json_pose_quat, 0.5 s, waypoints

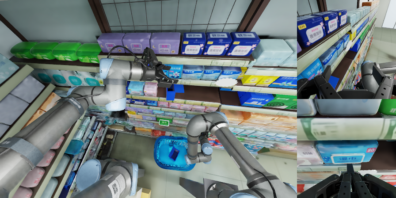R 514 -339 -426, 77 0 -64, 0 -100 0, 0. L 461 -9 382, 39 -83 -41, -91 -42 0, 87. Camera 68 1 765, 53 18 -83, 19 -98 -10
{"right": {"position": [0.514, -0.339, -0.426], "rotation": [0.000, -0.906, 0.001, -0.424], "gripper": 0.000}, "left": {"position": [0.461, -0.009, 0.382], "rotation": [0.292, 0.708, -0.451, 0.459], "gripper": 0.087}}

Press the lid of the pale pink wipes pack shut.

{"right": {"position": [0.530, -0.167, -0.429], "rotation": [-0.002, -0.908, 0.001, -0.419]}, "left": {"gripper": 0.088}}
